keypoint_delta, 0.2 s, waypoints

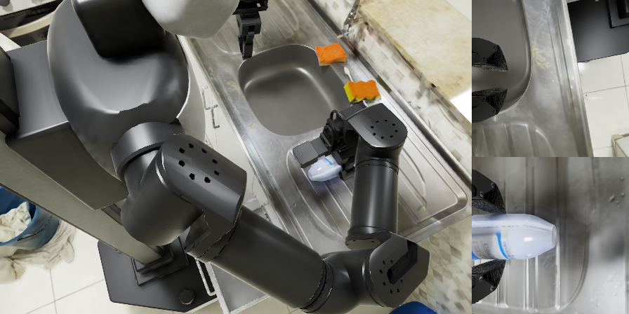R 283 791 387, 16 98 8, -41 -1 91, 63. L 26 718 753, -6 99 8, -21 -9 97, 22. Camera 819, 0 89 46, 100 0 0

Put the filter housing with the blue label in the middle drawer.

R501500500485499536518501461 L500500500499500505501501496
